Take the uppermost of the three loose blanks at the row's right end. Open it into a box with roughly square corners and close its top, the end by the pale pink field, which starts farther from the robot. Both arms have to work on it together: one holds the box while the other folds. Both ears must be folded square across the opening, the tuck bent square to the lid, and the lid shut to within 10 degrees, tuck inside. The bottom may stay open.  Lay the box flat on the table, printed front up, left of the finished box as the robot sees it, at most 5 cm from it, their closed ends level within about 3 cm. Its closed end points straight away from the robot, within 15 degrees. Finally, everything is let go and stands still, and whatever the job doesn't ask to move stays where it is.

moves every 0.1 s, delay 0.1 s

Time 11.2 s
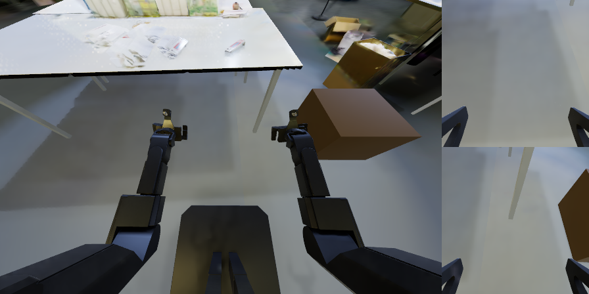C559 R578620350512554583598482498099e583604234 L441621353493554584599512500099e431605236

R502472502e490443498 L501474502e508442497
R502468501e490439497 L501470501e508438497
R502470501e490442497 L501473501e508441498
R502466501e490438498 L501469501e508437497
R502470501e491441497 L501473501e508440497
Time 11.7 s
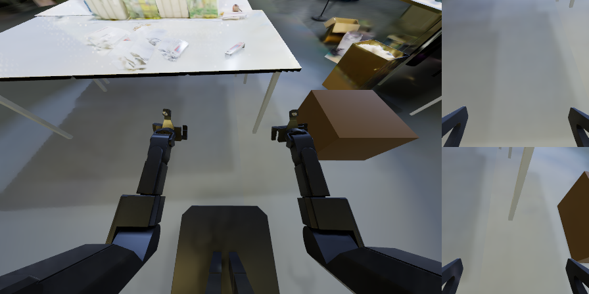C560 R582617347511554584598482498099e587601231 L445617350493553584599512501099e435602233

R502466501e490437497 L501468501e508436497
R502469501e490440497 L501472501e508439497
R502472502e490443497 L501474502e508442497
R502468501e490439497 L501471501e509438498
R502471501e491442498 L501473501e509441497
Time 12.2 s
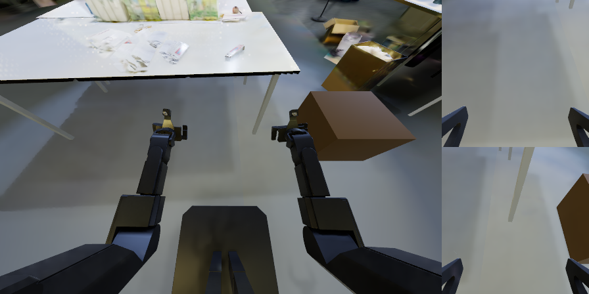C559 R578624350511554584598482498099e584608233 L442624352493553584599512501099e432609235

R502466501e490438497 L501469501e509437497
R502470501e490441497 L500473501e509440498
R502466501e490437497 L501469501e509436497
R502469501e490440497 L500472501e509439498
R502472501e490443497 L501474502e509442498
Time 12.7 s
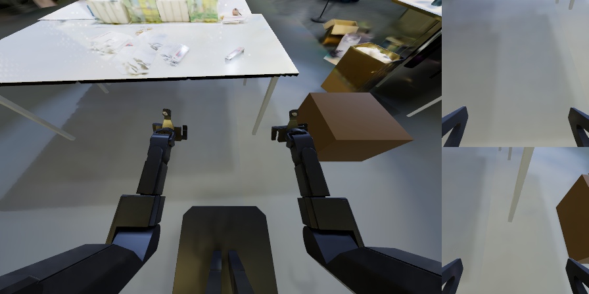C560 R577621350510554584598482499099e584606234 L441622351492554584599512502099e432607234

R502468501e490439497 L500471501e508438497
R502471501e491442497 L500473501e508441497
R502467501e490438497 L501469501e509437497
R502470501e490441497 L500473501e509440497
R502466501e490437497 L501469501e509436497
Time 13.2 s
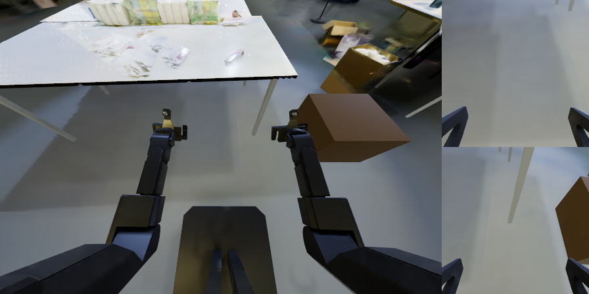C561 R579622343511554584598482498099e584607226 L442623345493553584599512501099e432608228

R502470501e490440497 L500472501e509439498
R502472501e490443497 L501474502e509442497
R502469501e490439497 L500471501e508438497
R502471501e490442498 L500474501e508441497
R502467501e490438497 L501469501e509437497
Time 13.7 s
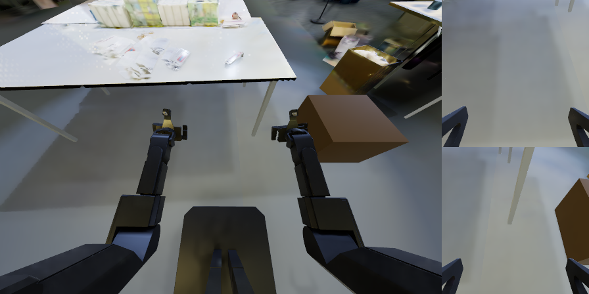C560 R581624353510554584598482499099e588609237 L444625354492553584599512502099e436610237

R502470501e490441497 L501473501e509440498
R502466501e491437497 L501468502e509436497
R502470501e490440497 L501472501e509439498
R502473501e490443497 L501475502e509442497
R502474501e490444497 L501476501e509443498
